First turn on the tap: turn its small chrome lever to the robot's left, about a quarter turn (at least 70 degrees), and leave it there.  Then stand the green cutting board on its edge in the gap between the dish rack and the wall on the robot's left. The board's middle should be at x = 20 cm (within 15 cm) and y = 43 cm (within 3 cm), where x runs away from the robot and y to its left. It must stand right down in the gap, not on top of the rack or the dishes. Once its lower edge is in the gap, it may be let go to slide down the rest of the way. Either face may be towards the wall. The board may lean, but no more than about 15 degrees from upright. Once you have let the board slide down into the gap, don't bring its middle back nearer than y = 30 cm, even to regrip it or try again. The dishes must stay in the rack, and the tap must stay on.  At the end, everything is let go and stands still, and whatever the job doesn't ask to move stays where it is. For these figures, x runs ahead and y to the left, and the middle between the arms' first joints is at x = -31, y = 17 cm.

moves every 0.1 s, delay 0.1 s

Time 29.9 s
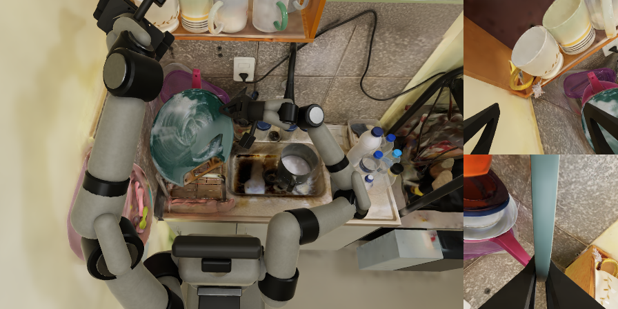C561 R492666382413538532452419467008e588692318 L456594382496545589576560473089e452622274

R472483502502509484493
R472485502502510484493
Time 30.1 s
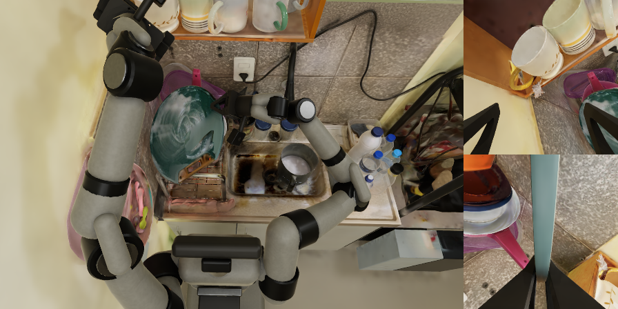C561 R485661382422550539438427470008e584682322 L456594382496545589576560473089e452622274

R471487502504512484493
R470487503506513485493
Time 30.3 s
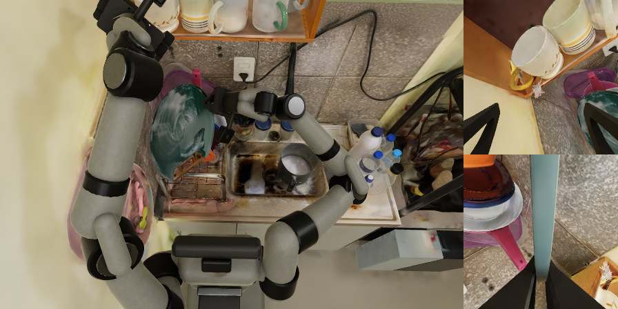C561 R480659382429556543431433474008e581677324 L456594382496545589576560473089e452622274

R472489502506515487493e472477513
R474489501507516489493e472479511
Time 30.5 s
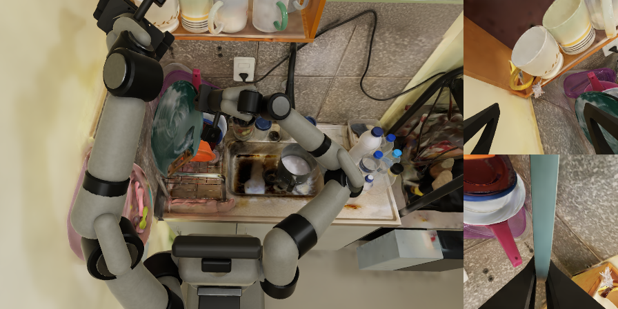C561 R474657383439561551422441479008e576671326 L456594382496545589576560473089e452622274

R475492501508516490493
R474494499508515490493
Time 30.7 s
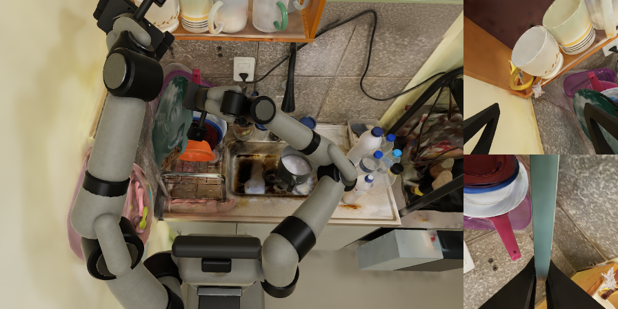C561 R469655383450563560416447486008e570667328 L456594382496545589576560473089e452622274

R473498501508515490493
R471501503509515489493
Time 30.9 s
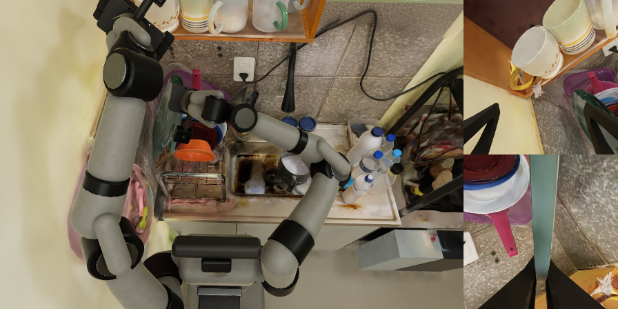C561 R464655383461563568412454492008e564662330 L456594382496545589576560473089e452622274

R473510508507511489493e464470495
R474516510505507489493e466474493
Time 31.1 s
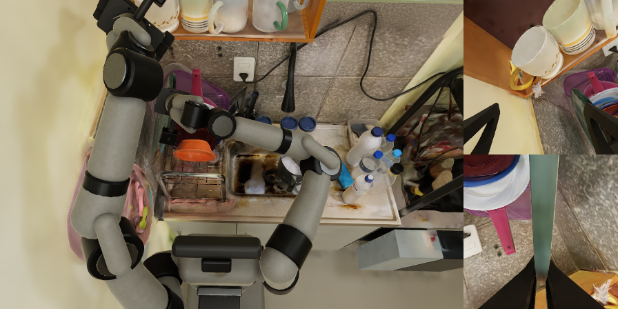C561 R457656383472562573408461498008e557657330 L456594382496545589576560473089e452622274

R477516512504505490493
R479517515503504491493
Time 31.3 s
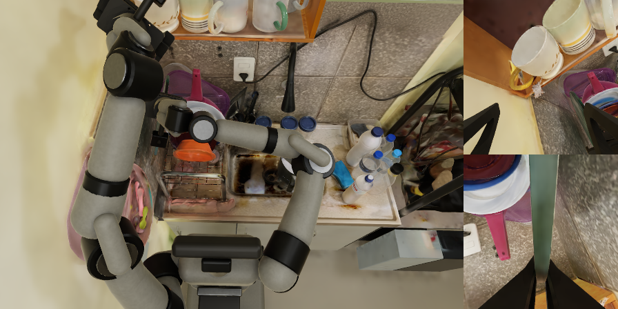C561 R452661385479563575405468501008e550652329 L456594382496545589576560473089e452622274

R480523514502502490493e470493499
R483523513502501490493e474492497
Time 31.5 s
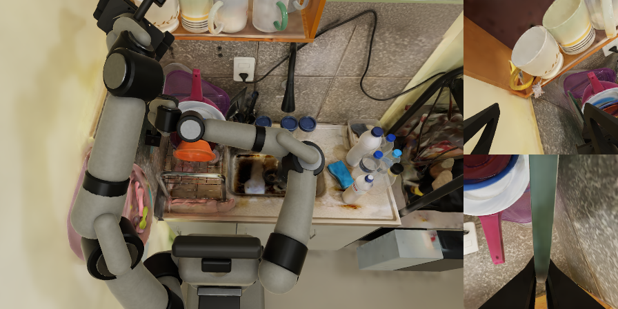C561 R447665388484563576404473502008e544651330 L456594382496545589576560473089e452622274

R485523510502500492493
R486525510502500494493
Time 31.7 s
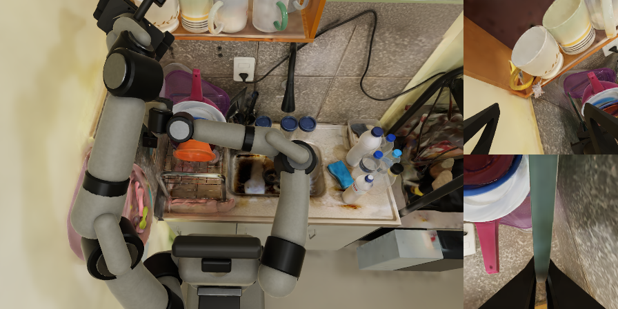C561 R444670390488564576402478502008e539650330 L456594382496545589576560473089e452622274

R491524509501500494493
R496523507501501496493e490501499
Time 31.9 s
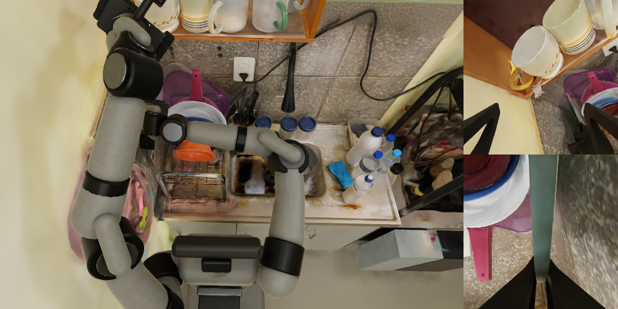C561 R440675391489565576402482501008e535650330 L456594382496545589576560473089e452622274

R498520506502501497493e493499498
R500519506502502497493
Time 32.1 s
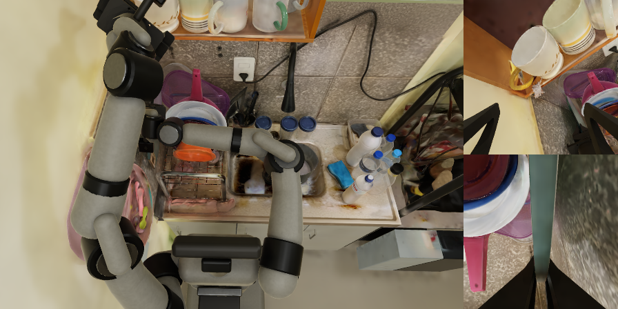C561 R439680391490565575401484500008e533651330 L456594382496545589576560473089e452622274

R501511506
R500508506
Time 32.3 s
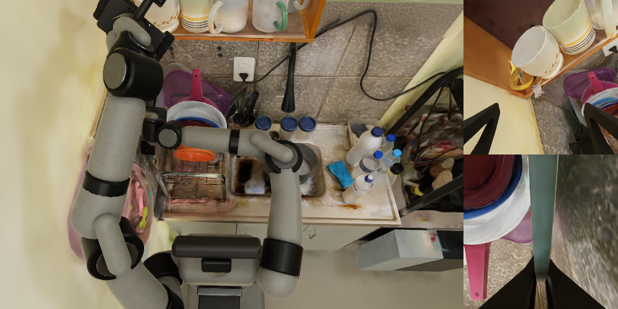C561 R439683391491565575401486501008e532651330 L456594382496545589576560473089e452622274

R502510507
R503511507
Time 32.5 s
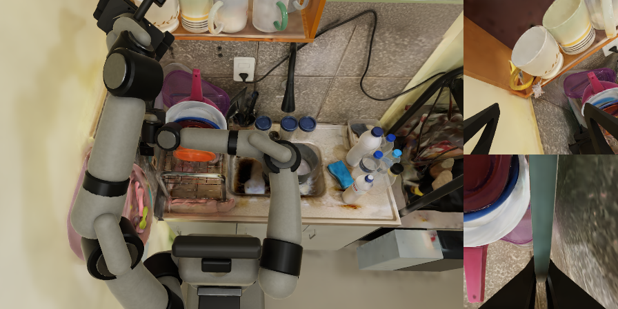C561 R438685391491565576401485500008e532651330 L456594382496545589576560473089e452622274

R503509507e497499499
R502506506e496498498
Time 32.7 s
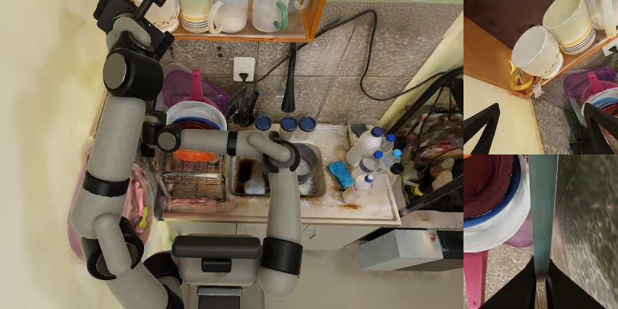C561 R438687391491565575401485501008e531652331 L456594382496545589576560473089e452622274

R503505505501502498493
R502505505
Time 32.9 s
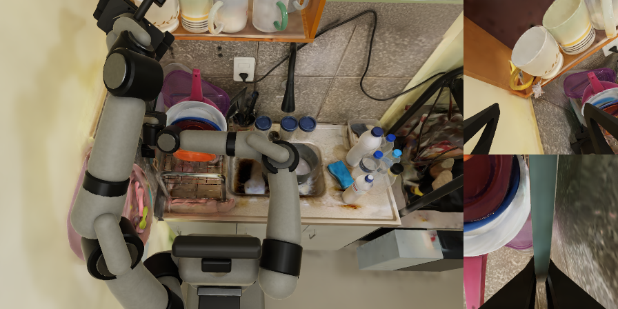C561 R437689392491565575401486501008e531652330 L456594382496545589576560473089e452622274

R502505505
R503503505
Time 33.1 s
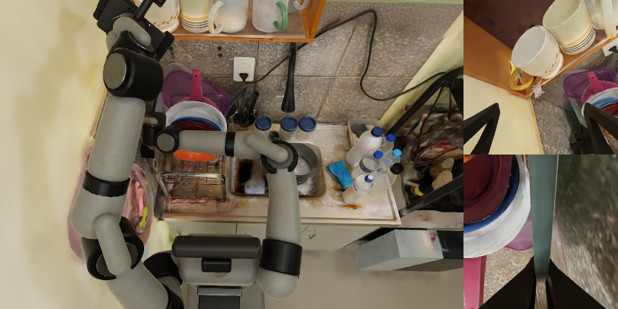C561 R437690392491565575401486501008e530652330 L456594382496545589576560473089e452622274

R504500506
R505500506
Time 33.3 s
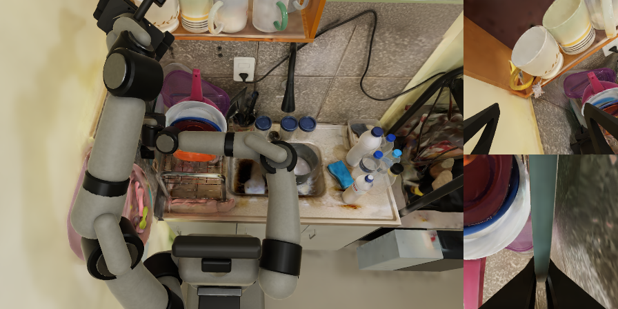C561 R437690391491565575401486501008e530652330 L456594382496545589576560473089e452622274

R504500506
R504501505
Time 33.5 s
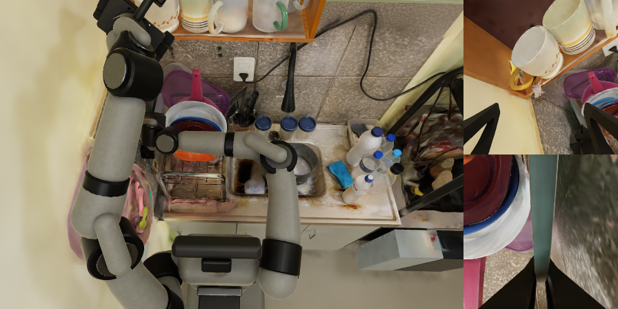C561 R437690392492565576401486501008e530652330 L456594382496545589576560473089e452622274

R503501503
R502500501
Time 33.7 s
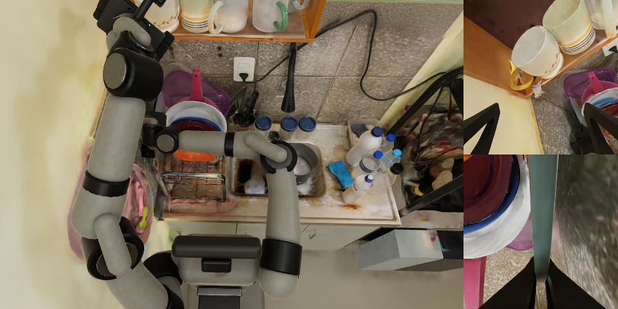C561 R437690392492565576401486501008e530652330 L456594382496545589576560473089e452622274

hold
hold
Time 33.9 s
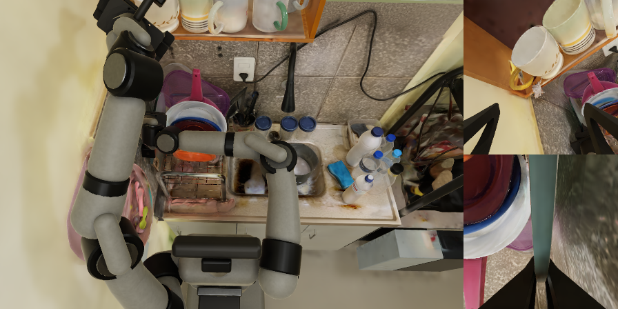C561 R437690393493565576401487502008e530652330 L456594382496545589576560473089e452622274

hold
R500500500500500500522
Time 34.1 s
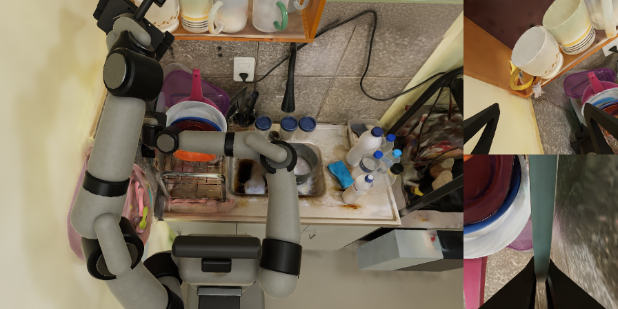C561 R438690393493565576401487502008e530652330 L456594382496545589576560473089e452622274

R500500500500500500522
R500501499500500500517
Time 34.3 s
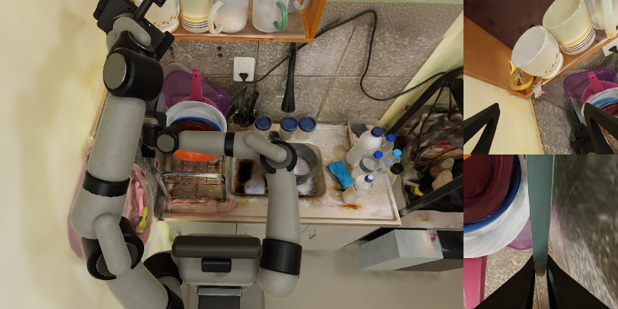C561 R438690393493564576401487502019e530652330 L456594382496545589576560473089e452622274

R500502499
hold
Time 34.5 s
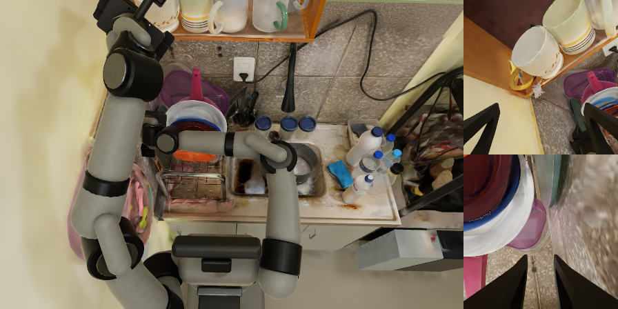C561 R438690393493564577401486502028e530652330 L456594382496545589576560473089e452622274

R500502499
R500502499
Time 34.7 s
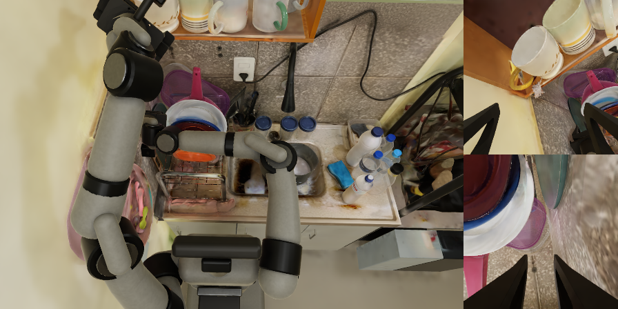C561 R438690393493564577401486502028e530652330 L456594382496545589576560473089e452622274

R509487497500500499505
R518472494500500499505
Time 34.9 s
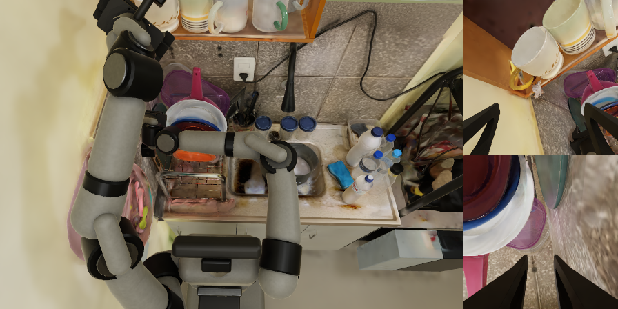C561 R438689393493564576401487502029e531652330 L456594382496545589576560473089e452622274

R529459493500500503530
R536458493500500506527
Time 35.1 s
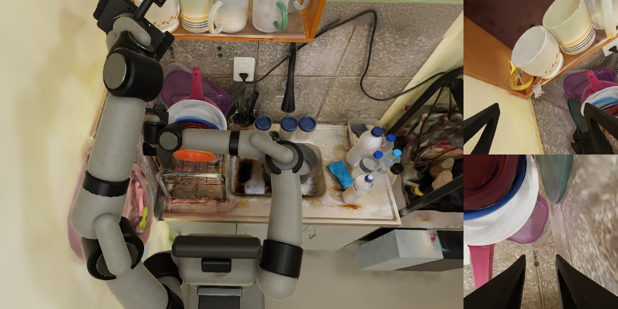C561 R443680390491564577401485501045e537648328 L456594382496545589576560473089e452622274

R541463494500501509540
R543464494500501512532
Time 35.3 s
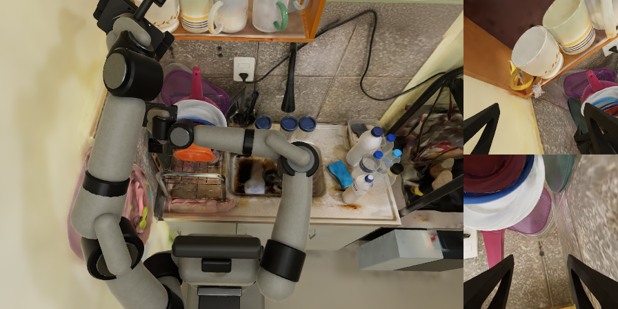C561 R449674389489564576402481501065e543646326 L456594382496545589576560473089e452622274

R526479497500500508519
R511493502500501503500
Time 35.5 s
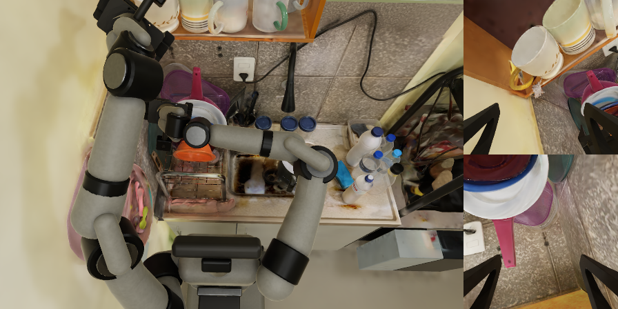C561 R456667387485562577403474501088e551645323 L456594382496545589576560473089e452622274

R500505501
R499504500
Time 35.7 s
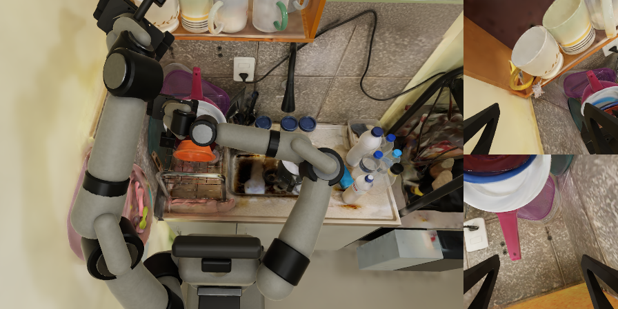C561 R458666388484561578404473502089e553645322 L456594382496545589576560473089e452622274

R499504500
R499504499
R499503499
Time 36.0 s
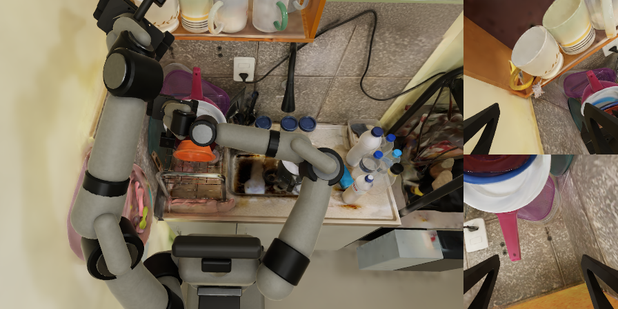C561 R458666388484561577404473502089e553645322 L456594382496545589576560473089e452622274

hold
hold
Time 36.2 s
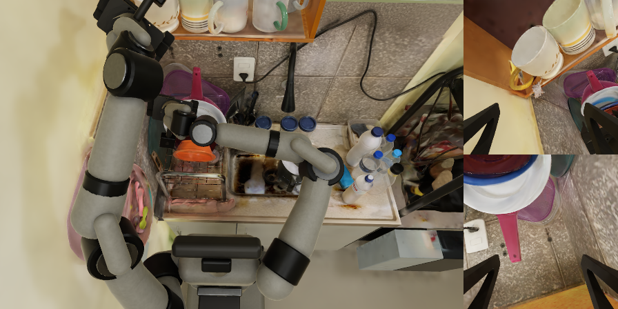C561 R458666388484562577404473502089e553645322 L456594382496545589576560473089e452622274

hold
hold
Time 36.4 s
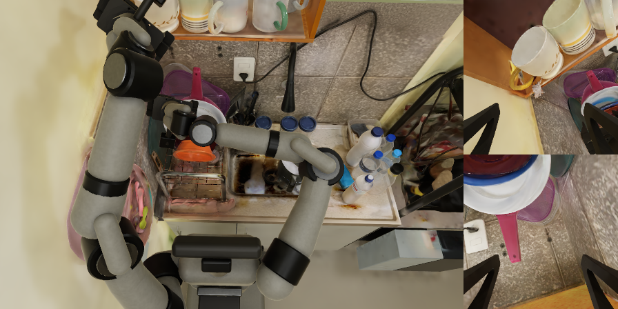C561 R458666388484562577404473502089e553645322 L456594382496545589576560473089e452622274

hold
hold
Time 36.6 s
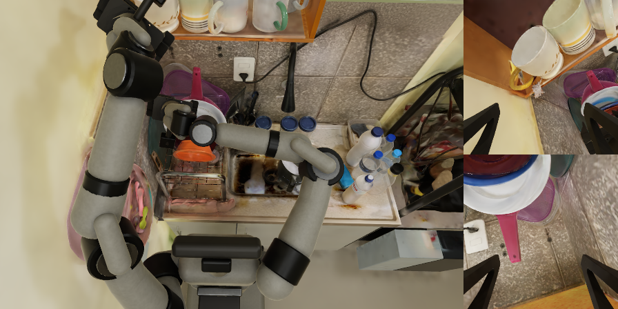C561 R458666388484562577404473502089e553645322 L456594382496545589576560473089e452622274

hold
hold
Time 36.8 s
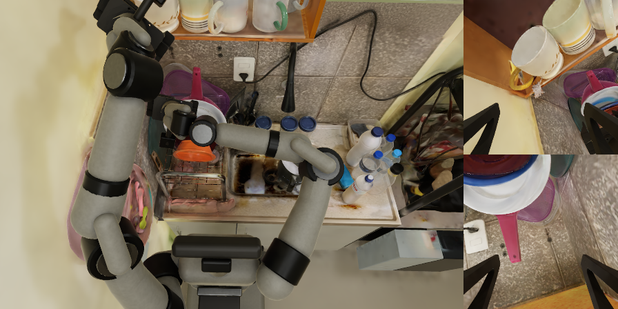C561 R458666388484562577404473502089e553645322 L456594382496545589576560473089e452622274

hold
hold
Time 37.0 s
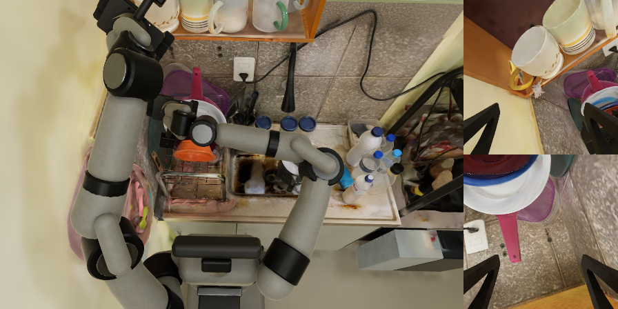C561 R458666388484562577404473502089e553645322 L456594382496545589576560473089e452622274

hold
hold
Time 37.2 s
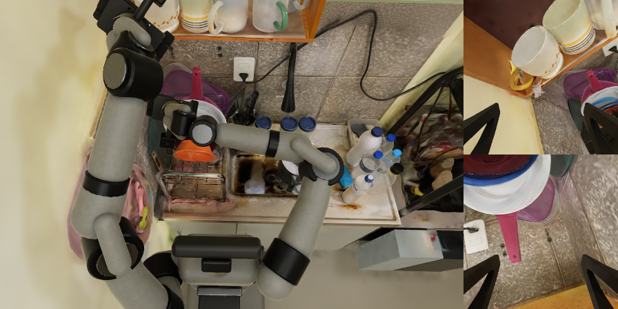C561 R458666388484562577404473502089e553645322 L456594382496545589576560473089e452622274

done
